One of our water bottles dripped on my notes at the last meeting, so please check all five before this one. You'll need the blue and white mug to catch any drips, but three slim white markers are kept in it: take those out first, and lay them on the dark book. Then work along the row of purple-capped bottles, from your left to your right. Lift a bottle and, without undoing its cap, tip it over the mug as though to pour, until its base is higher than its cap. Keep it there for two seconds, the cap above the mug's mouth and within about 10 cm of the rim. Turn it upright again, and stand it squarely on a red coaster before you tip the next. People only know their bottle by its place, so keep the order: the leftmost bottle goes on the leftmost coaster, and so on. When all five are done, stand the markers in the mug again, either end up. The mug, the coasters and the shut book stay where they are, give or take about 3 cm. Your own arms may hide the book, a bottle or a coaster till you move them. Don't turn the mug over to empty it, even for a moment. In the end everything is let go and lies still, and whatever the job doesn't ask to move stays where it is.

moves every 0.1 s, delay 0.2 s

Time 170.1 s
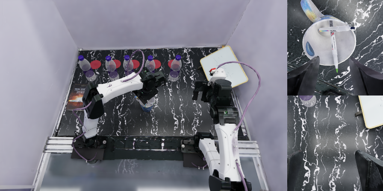C560 R570680360505553584600503492091 L501708363488594531571487569051

L512494493497504495500
L510495494498503496500
L507497495498502497500
L503498497
hold
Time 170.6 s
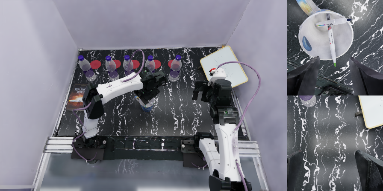C560 R570680360505553584600503492091 L504706362492595529572485567051

hold
hold
L499499502
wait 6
L498502501499499499488
L497503501497497496488
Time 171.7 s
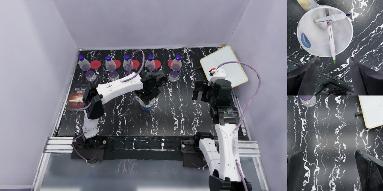C560 R570680360505553584600503492091 L504706361493596528573485567051

L494508502493494492476
L489514502489490488485
L488515501487487484488
L493512500487486481500
L507510496487487478500
